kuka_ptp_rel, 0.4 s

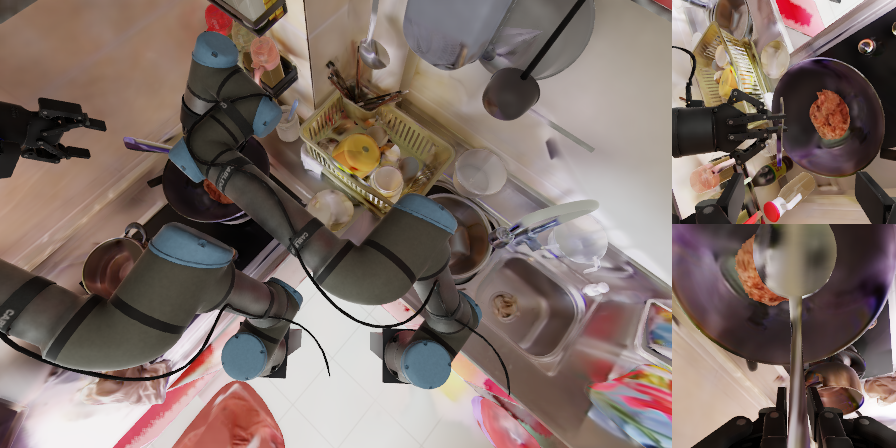R joints -38 -124 -51 -79 119 119, 489 384 366, -23 47 -85, -89 -46 -1, 20. L joints -26 -102 -52 -140 60 -137, 432 506 509, 27 -54 -80, -36 71 -60, 88. Camera 96 -1 1095, 29 1 -96, 4 -100 0

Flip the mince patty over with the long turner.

R: PTP_REL {A1 0.24, A2 -0.83, A3 1.09, A4 -0.32, A5 0.33, A6 0.45}
R: GRIP(0.0)
